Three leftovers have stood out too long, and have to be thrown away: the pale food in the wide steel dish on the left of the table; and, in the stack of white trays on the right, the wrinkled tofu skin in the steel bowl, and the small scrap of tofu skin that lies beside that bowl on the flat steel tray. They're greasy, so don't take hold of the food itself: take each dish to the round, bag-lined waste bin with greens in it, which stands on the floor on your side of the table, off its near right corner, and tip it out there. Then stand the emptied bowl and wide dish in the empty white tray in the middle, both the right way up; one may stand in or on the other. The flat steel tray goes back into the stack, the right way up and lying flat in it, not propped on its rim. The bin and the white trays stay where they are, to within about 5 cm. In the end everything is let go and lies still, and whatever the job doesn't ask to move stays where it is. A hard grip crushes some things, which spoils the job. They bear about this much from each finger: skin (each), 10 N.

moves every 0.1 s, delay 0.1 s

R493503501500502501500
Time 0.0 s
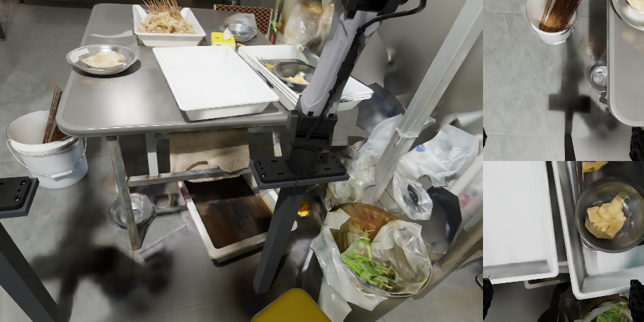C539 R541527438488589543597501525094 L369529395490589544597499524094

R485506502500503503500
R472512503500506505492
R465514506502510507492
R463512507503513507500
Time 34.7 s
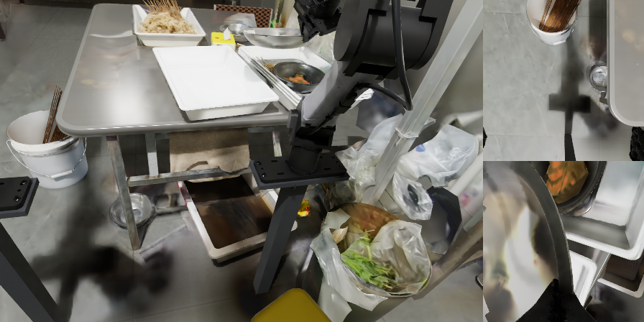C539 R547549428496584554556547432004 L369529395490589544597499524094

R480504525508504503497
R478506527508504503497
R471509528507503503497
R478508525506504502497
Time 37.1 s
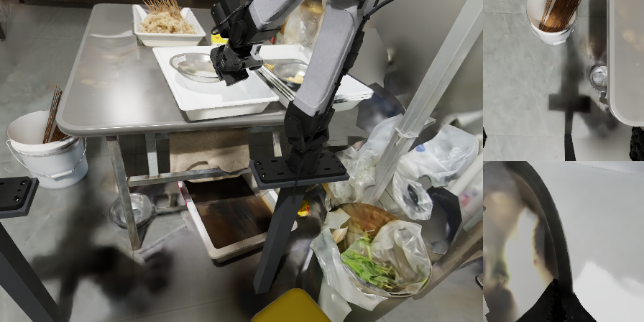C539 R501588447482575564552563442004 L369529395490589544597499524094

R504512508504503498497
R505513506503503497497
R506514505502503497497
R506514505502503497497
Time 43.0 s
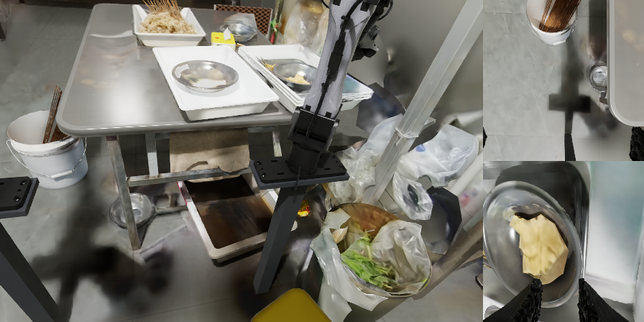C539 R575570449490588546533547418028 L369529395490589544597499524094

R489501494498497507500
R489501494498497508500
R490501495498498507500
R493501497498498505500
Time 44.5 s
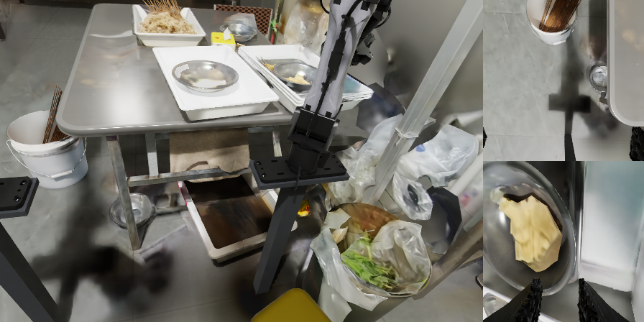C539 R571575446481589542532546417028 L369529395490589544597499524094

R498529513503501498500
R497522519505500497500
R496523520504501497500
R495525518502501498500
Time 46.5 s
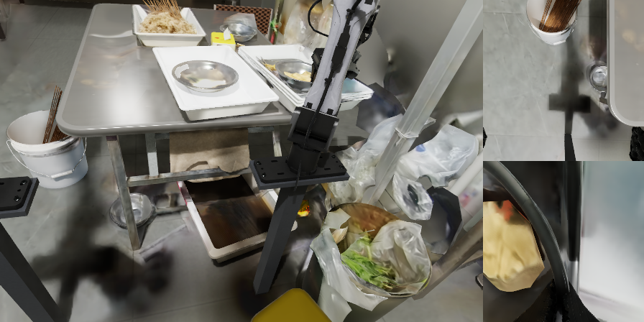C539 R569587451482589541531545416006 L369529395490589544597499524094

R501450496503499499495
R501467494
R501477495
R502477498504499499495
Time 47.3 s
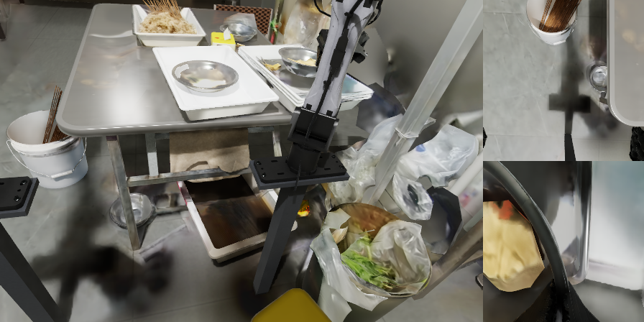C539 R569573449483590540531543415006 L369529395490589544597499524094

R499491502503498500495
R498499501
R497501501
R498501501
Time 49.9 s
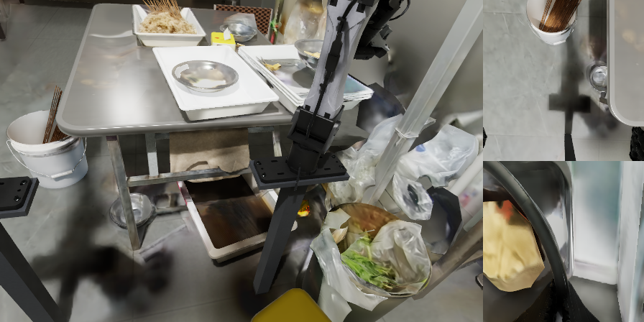C539 R578565441486588545528547416006 L369529395490589544597499524094

R505488463500496501495
R510488456499497501495
R505488463500496500495
R502490464500495500495
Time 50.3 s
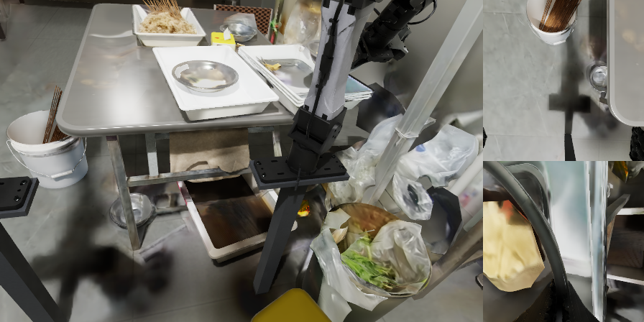C539 R585563431486588545526547416006 L369529395490589544597499524094

R502493462499495501495
R507494456499496501495
R502494464499496501495
R500497465498494501495
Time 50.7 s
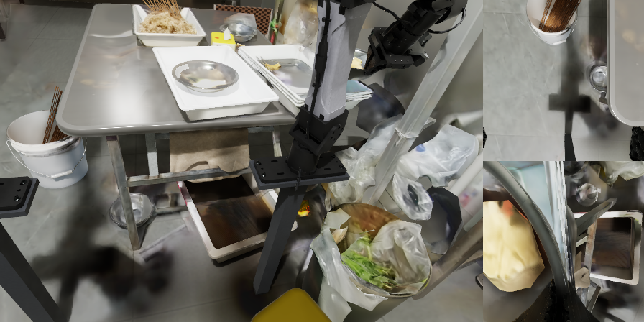C539 R591562420489589544525546415006 L369529395490589544597499524094

R500499464496494501495
R503502458495495501495
R501503465495496502495
R500508465492495502495
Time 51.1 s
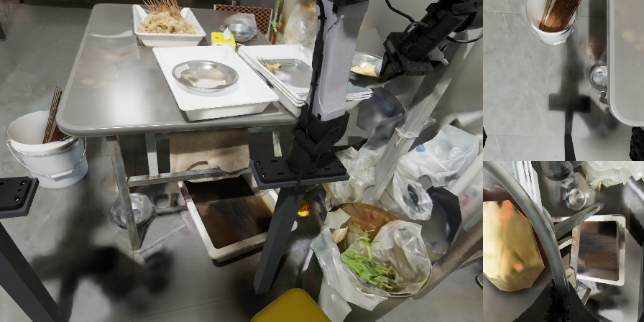C539 R597561410491590543527544414006 L369529395490589544597499524094

R501512462490494502495
R505515455488495502495
R501513462489496502495
R500514463489495502495
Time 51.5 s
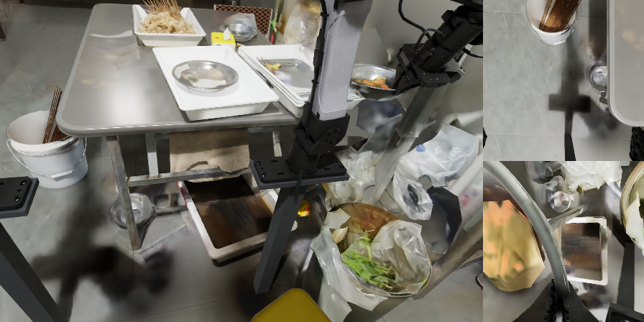C539 R602564400493592538528539412006 L369529395490589544597499524094

R500515461488495502495
R503519455487496503495
R500516463488496503495
R501517464487495502495
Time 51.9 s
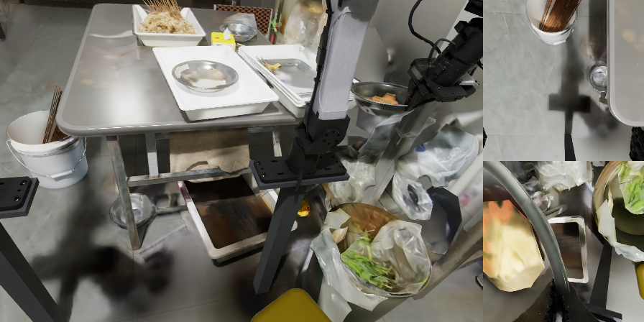C539 R606568389495595531529531409006 L369529395490589544597499524094

R504518463487495500495
R509522457485496499495
R506520463487496500495
R505521463485496500495
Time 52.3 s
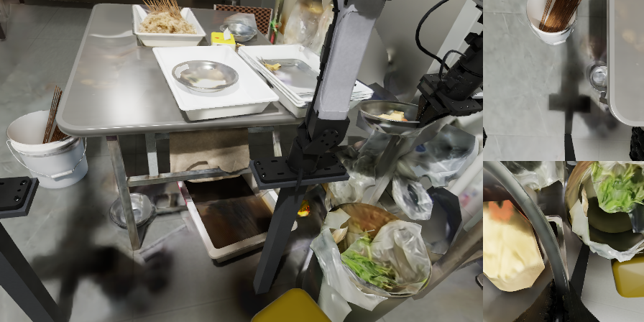C539 R611572380498598522530521407006 L369529395490589544597499524094

R504523462484496500495
R505527456482496500495
R500525463484497502495
R501526462483497501495
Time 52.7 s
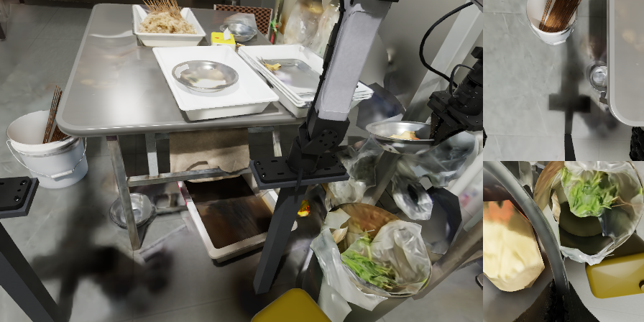C539 R616577370502599510532509406006 L369529395490589544597499524094

R503526461481497500495
R503527458479497500495
R505528454476497499495
R507528453474497497495
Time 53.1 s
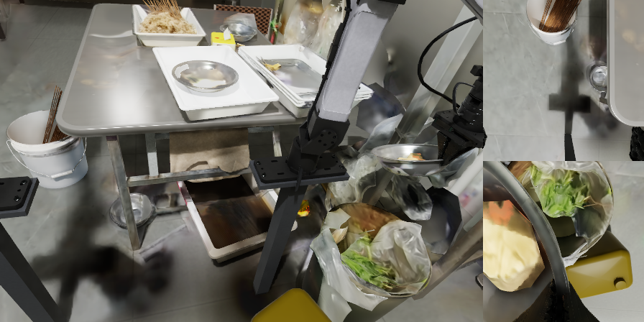C539 R620583361506600498534496406006 L369529395490589544597499524094

R504523460477498498495
R505521461475498497495
R506520461473498495495
R504521465469498494495
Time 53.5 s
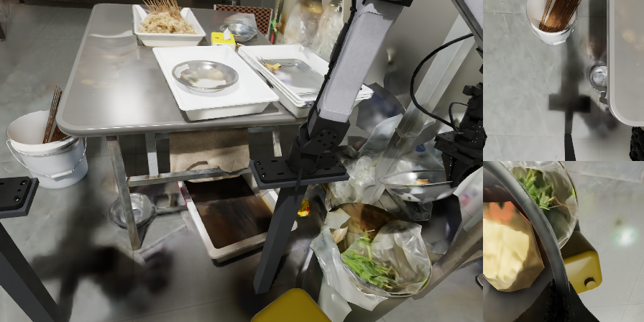C539 R624590352512597480535477409006 L369529395490589544597499524094

R502519470467498493495
R501513480466498491495
R500507487466498489495
R498503493466499488495
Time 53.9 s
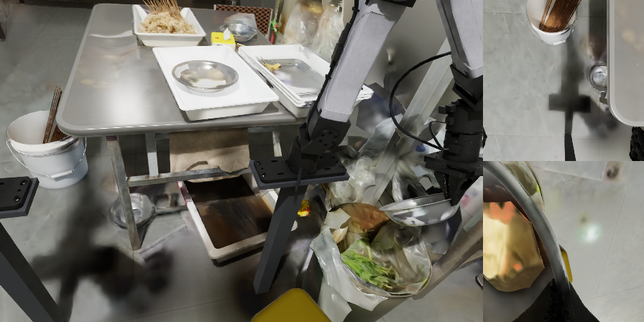C539 R624596347519590461536457417006 L369529395490589544597499524094

R496499494467502487495
R496496492473504488495
R494493490476505488495
R493491490478505489495
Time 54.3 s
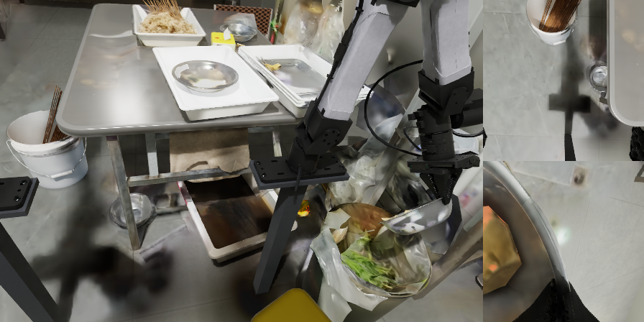C539 R625600351530576442536435433006 L369529395490589544597499524094

R490493492478504490495
R489494494479504492495
R488494491481505493495
R488493491482505493495
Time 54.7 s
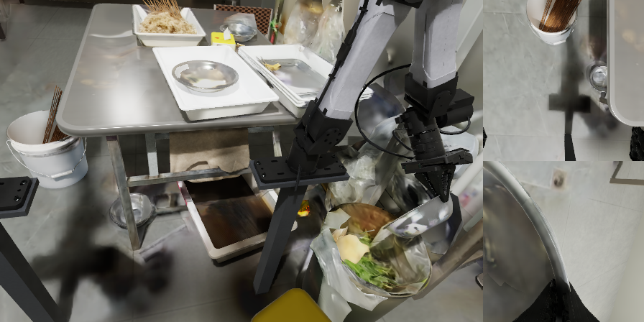C539 R625600353536567434531425441006 L369529395490589544597499524094

R487493492481504492495
R487493491483504494495
R487492489486504496495
R488490487488505496495
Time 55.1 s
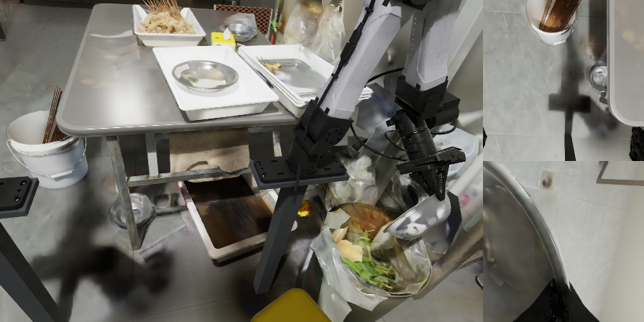C539 R625601354538560430528420447006 L369529395490589544597499524094

R489491487489504497495
R489491487489504497495
R488492488489504498495
R489492489490503498495
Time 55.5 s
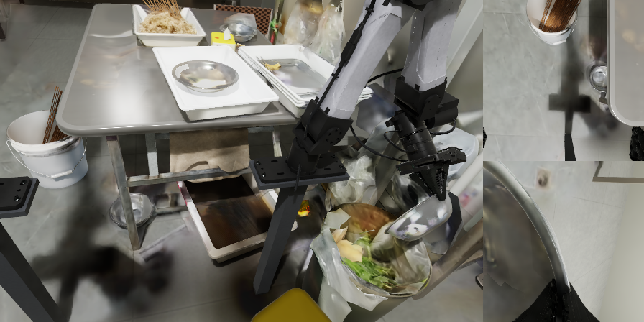C539 R624600353538558428526419448006 L369529395490589544597499524094

R493492491491502498495
R496493493493502499495
R499493496495501499495
R501496498
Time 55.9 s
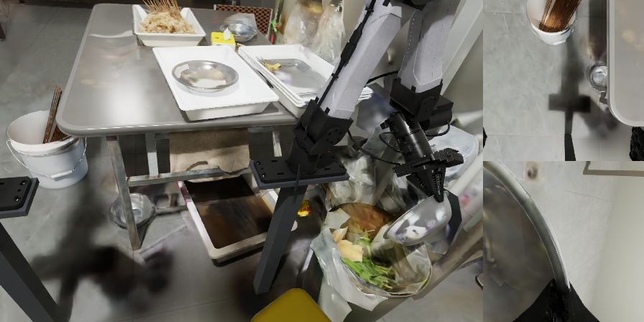C539 R622599351537553424524415453006 L369529395490589544597499524094

R501498499
hold
hold
hold
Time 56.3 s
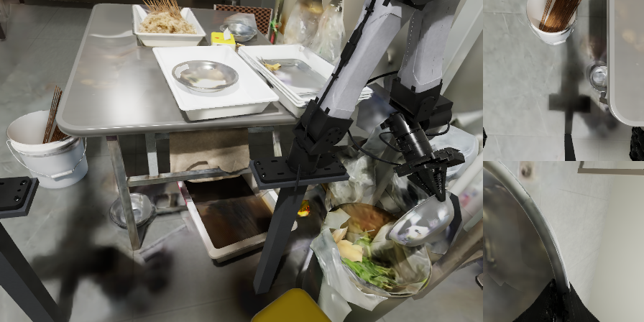C539 R622598351537551422523414455006 L369529395490589544597499524094

hold
R499497504503500502495
R497494507505500503495
R491486514512501506495
R486478522519502508495
R481470528525502510495
R473470531527503513495
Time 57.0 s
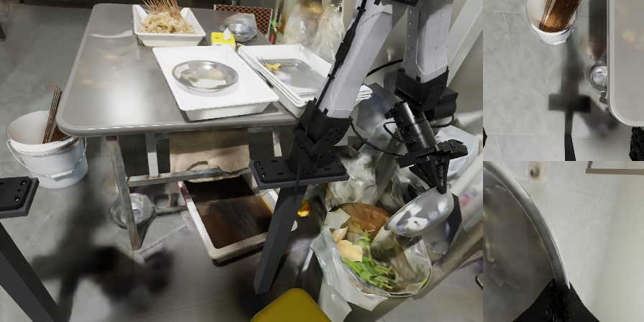C539 R621593354536558427525418448006 L369529395490589544597499524094

R464472533528503517495
R457474534529504520495
R453471537529504521495
R450468539530505520495
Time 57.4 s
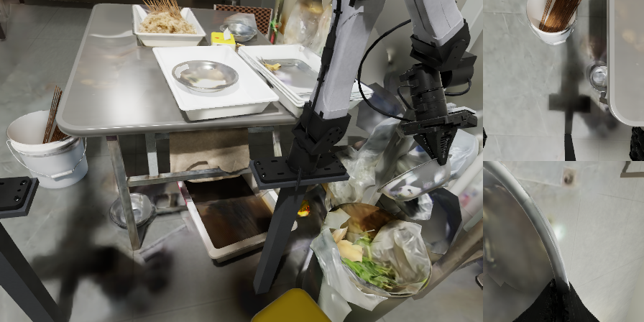C539 R618582363531576443529435430006 L369529395490589544597499524094

R446465542530505520495
R443463543531505520495
R438463546531505520495
R435462549531506520495
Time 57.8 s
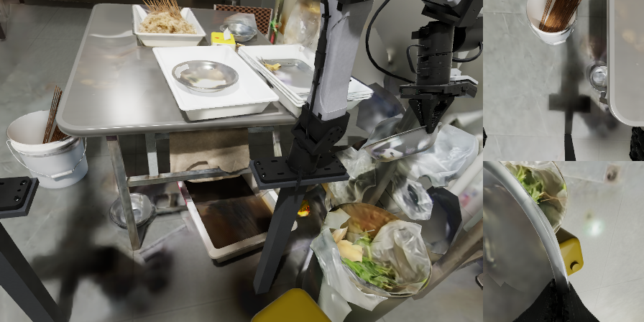C539 R610570375521591464533458415006 L369529395490589544597499524094

R436469547528505519495
R439474543525505518495
R441478539522505517495
R452483529518505514495
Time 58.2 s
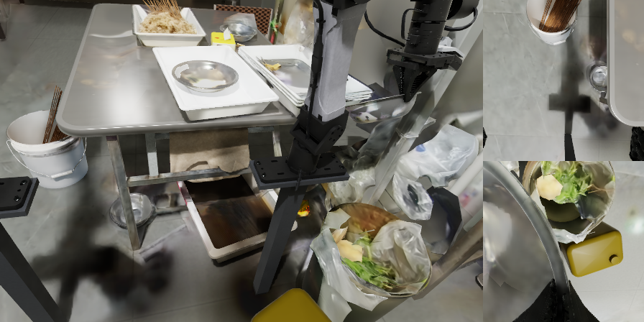C539 R598561388512598484536481409006 L369529395490589544597499524094

R453483528517505512495
R452483530517505512495
R448482535518503512495
R456483528516504511495
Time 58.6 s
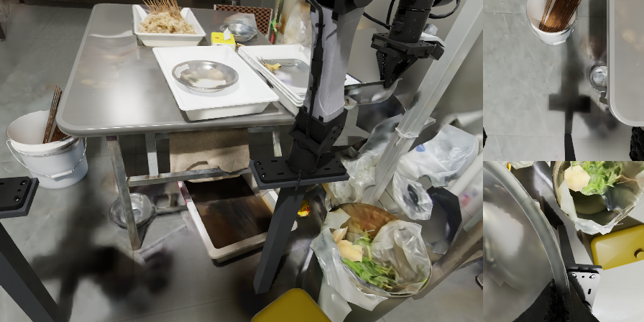C539 R590558395507600493535491407006 L369529395490589544597499524094

R455485527515504511495
R453486527515504511495
R447486532516503512495
R455487524514504511495
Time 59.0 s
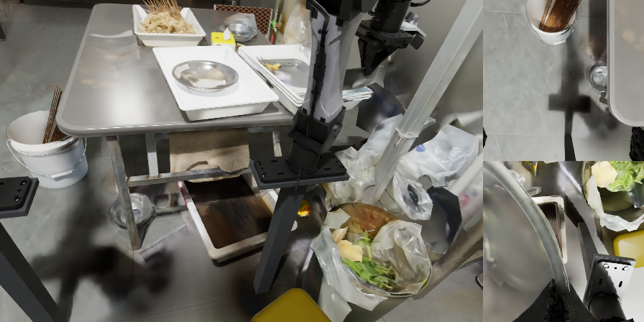C539 R580555405504600504537503407006 L369529395490589544597499524094

R456490524514504511495
R455492525513504511495
R449494530514502512495
R458496524513503511495
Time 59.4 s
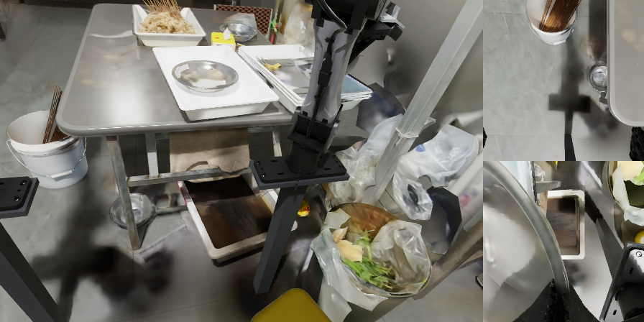C539 R569553412501599512538511408006 L369529395490589544597499524094

R459498524512504511495
R457498526512504511495
R451499530513502511495
R461498524512502511495
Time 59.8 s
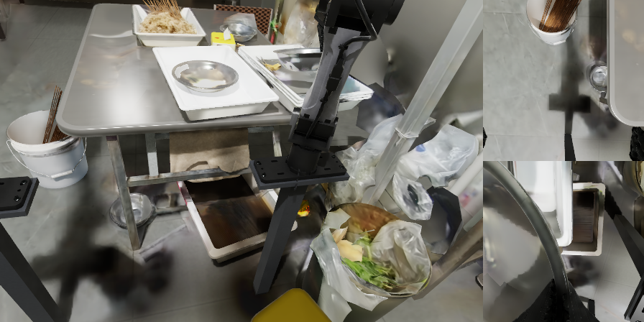C539 R558554419498598518539518409006 L369529395490589544597499524094

R461498524512503511495
R458498525512503511495
R451499527512501511495
R461498522510502510495
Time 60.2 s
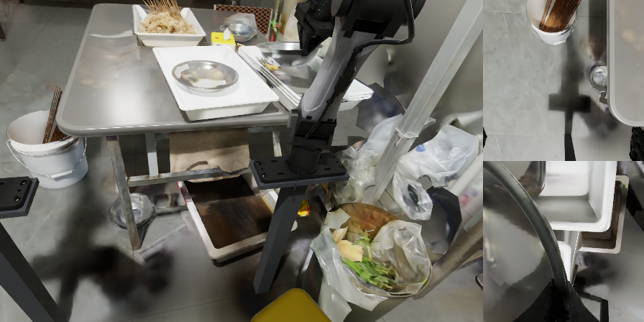C539 R549556424495597524538524411006 L369529395490589544597499524094

R463499522509503509495
R461501523508503509495
R455505525508502508495
R464504522507502508495
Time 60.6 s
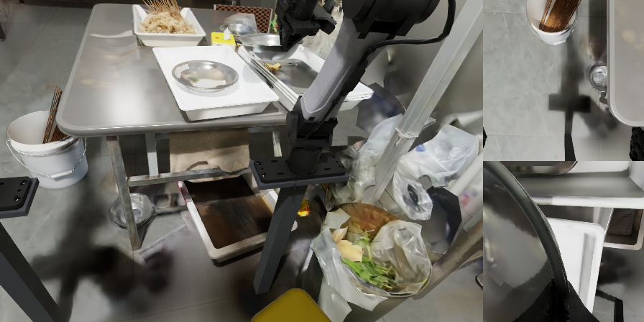C539 R536557430490595531539532414006 L369529395490589544597499524094

R465504522507503507495
R463504523507503507495
R455506524507502507495
R463505520506502507495
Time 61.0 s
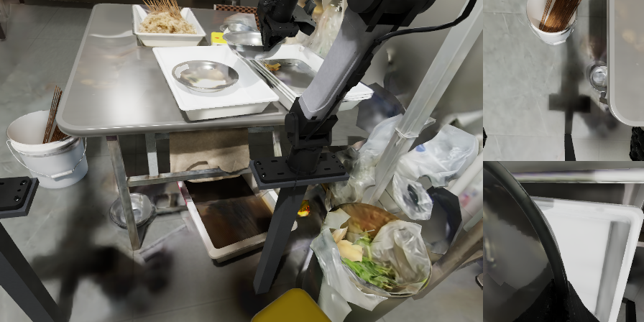C539 R527559435489593534538536415006 L369529395490589544597499524094

R464504519506503507495
R462505520506503507495
R455507521506502507495
R463504518505501507495
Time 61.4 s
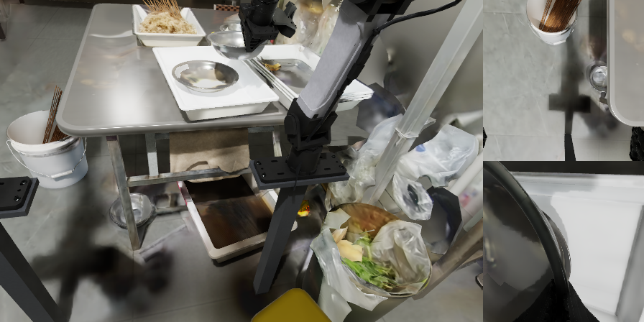C539 R517563439488592537538538416006 L369529395490589544597499524094

R463503519506502507495
R461503521507502508495
R454506522507501508495
R463501519506501508495
